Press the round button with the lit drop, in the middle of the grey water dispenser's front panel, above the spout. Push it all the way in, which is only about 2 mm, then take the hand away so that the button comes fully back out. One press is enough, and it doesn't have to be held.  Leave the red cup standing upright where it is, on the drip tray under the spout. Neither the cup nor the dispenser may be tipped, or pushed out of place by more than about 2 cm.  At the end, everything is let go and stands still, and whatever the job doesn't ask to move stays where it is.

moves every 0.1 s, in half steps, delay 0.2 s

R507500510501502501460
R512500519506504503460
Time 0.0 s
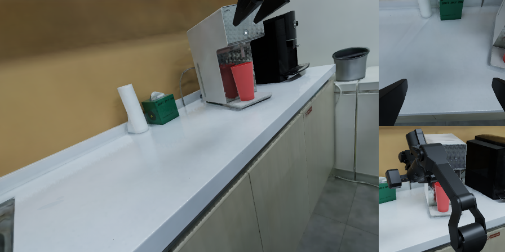C519 R537490371445562556571500570085

R526498544512510508460
R537496564518516511460
R548496589522520512471
R551496597523522514483
R554494605525522515500
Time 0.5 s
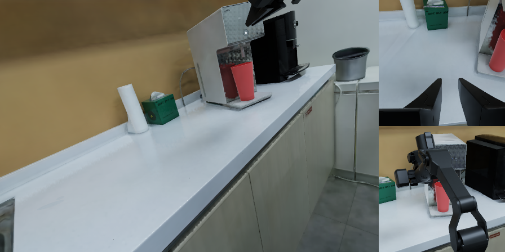C519 R543490382447554566577498563008

R551496607526520514500
R551498613525518513500
R547498614525516513500
R542496605522512512500
R535496595521508511500
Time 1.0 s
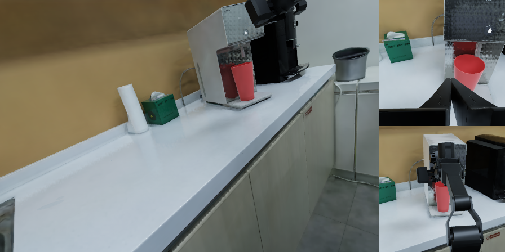C519 R557491413457530585588496546000

R524496565514506509500
R515496540510504508500
R505494517506500503500
R503496506
hold
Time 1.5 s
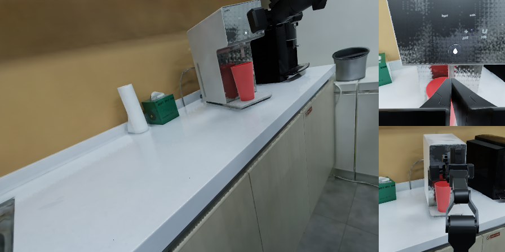C519 R563491428460518590591498541000

R499496499
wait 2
R501496499
hold
R498498515
R493498528
R489500545
R489500553
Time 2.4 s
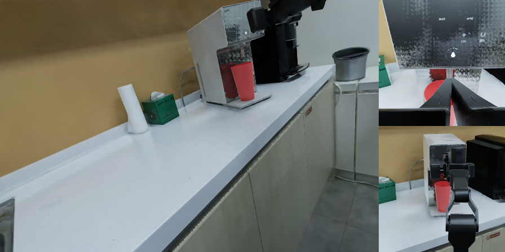C519 R563490430459517590591498542000

R488500546
R488500538
R492504526
R491500519
R494500514
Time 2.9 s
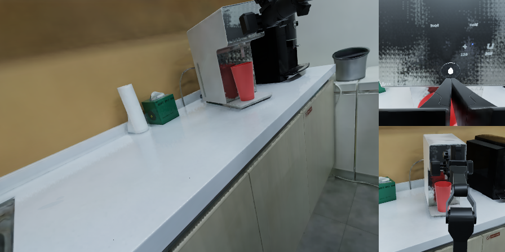C519 R560491441459518589591498542000

R495500513
R495500510
R497502508
R497502506
R498500507
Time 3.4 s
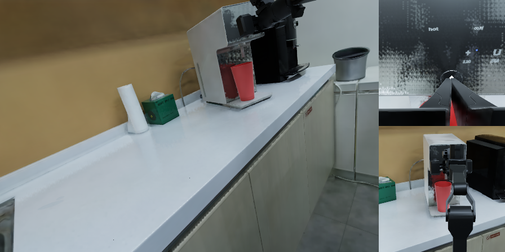C519 R558491444459518589591498542000

R498502504
hold
hold
hold
R502502493
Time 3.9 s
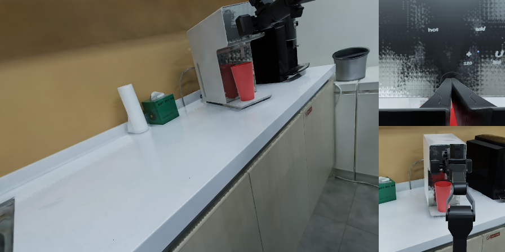C519 R558491444459518589591498542000

R506502486
R516502467
R522500450
R529500433500500500540
R530502426500500500540
R530504432500500500540
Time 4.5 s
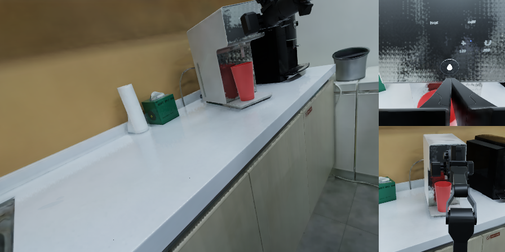C519 R561491437459518589591498542004

R527502440500500500540
R519500458500500500538
R510500472500500500527
R504500486500500500505
R502500493
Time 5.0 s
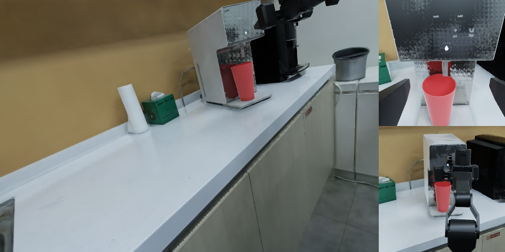C519 R568490422459517590591498542088

hold
hold
hold
hold
hold
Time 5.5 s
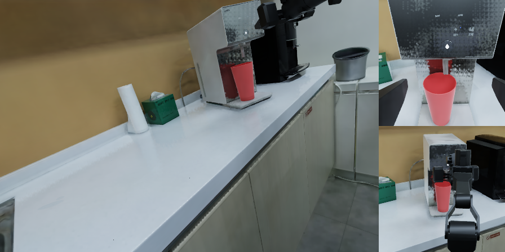C519 R568490422459517590591498542085

hold
hold
hold
hold
hold
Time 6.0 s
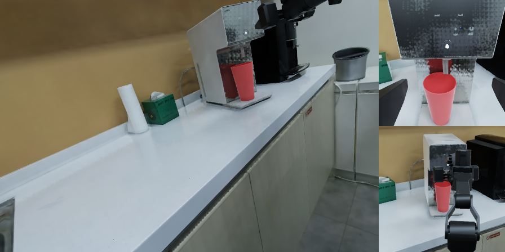C519 R568490422459518590591498542085

hold
hold
hold
hold
hold
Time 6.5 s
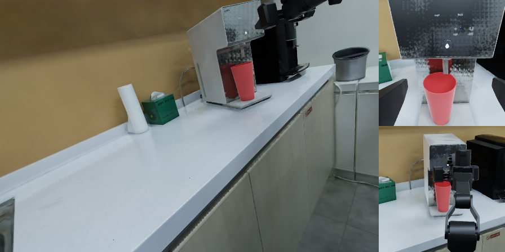C519 R568491422459518590591498542085

done
